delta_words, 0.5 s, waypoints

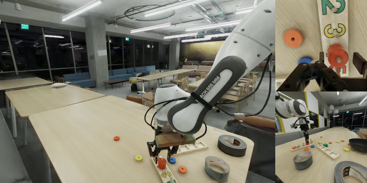R 103 450 502, -1 100 0, -99 -1 -16, 52. Camera 500, 0 25 97, 100 2 0

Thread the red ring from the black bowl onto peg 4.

R right 19 up 51 away 49 tipnear 4 ccw 11 tipright 1 open 9
